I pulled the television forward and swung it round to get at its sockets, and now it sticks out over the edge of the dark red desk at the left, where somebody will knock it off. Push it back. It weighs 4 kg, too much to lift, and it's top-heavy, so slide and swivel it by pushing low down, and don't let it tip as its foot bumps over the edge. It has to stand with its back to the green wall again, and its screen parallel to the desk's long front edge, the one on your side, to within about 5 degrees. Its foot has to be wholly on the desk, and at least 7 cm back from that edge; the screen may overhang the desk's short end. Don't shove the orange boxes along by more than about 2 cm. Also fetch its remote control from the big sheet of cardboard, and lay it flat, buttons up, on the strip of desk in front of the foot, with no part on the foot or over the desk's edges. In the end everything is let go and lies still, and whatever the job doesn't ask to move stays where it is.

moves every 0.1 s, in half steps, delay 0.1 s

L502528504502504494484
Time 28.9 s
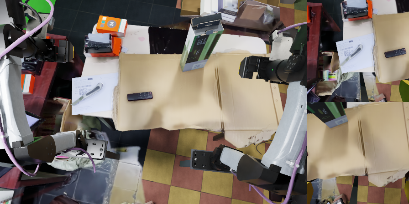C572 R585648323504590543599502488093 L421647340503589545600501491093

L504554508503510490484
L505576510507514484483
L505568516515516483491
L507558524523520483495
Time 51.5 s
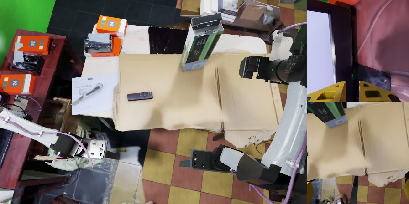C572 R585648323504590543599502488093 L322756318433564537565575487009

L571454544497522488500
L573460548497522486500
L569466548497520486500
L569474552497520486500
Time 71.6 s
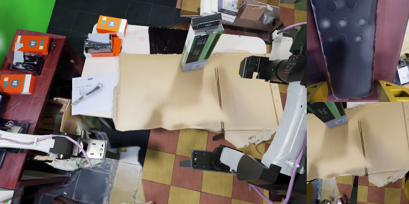C572 R585648323504590543599502488093 L326779277501600500599499484055

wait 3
L500488500
L500476500
L500456500
L500438500
L500406500
L500378500
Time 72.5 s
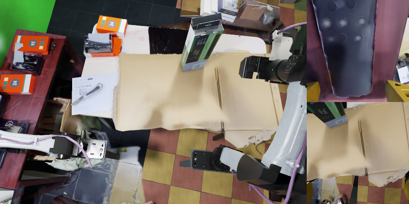C572 R585648323504590543599502488093 L326778277501600500599499484064

L500368500
L506374500
L520396499500500494500
L530416498499500490500
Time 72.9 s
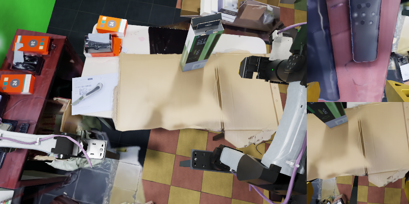C572 R585648323504590543599502488093 L322761277497600500599503484064

L532436498499500490500
L530446498500500492500
L526456498500500494500
L522460499
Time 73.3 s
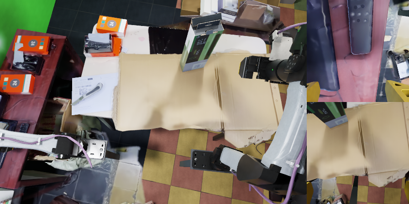C572 R585648323504590543599502488093 L324756277499600500599501484064

L518464499
L516466499
L516466499
L514466499
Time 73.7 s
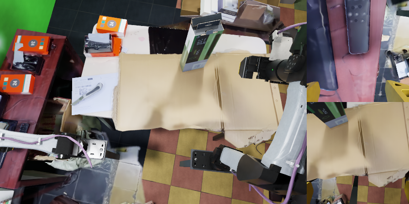C572 R585648323504590543599502488093 L325755277500600500599500484064

L510468499
L504480500
L506492500
L506502500
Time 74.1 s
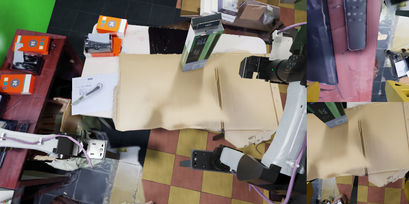C572 R585648323504590543599502488093 L325750277500600500599500484064

L506504500
hold
hold
hold
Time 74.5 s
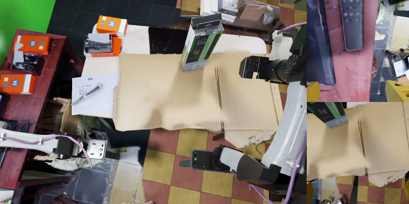C572 R585648323504590543599502488093 L326751277501600500599499484064

hold
hold
hold
hold
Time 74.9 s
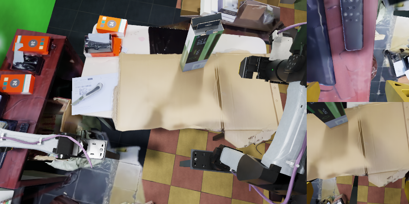C572 R585648323504590543599502488093 L326751277501600500599499484064

hold
hold
hold
hold
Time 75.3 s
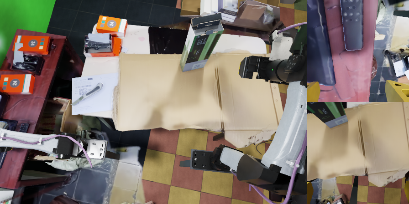C572 R585648323504590543599502488093 L326751277501600500599499484064

hold
hold
hold
hold
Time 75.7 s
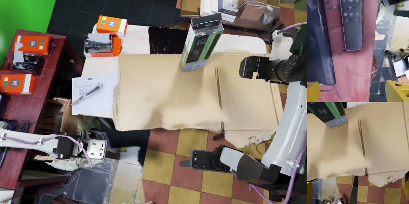C572 R585648323504590543599502488093 L326751277501600500599499484064

done
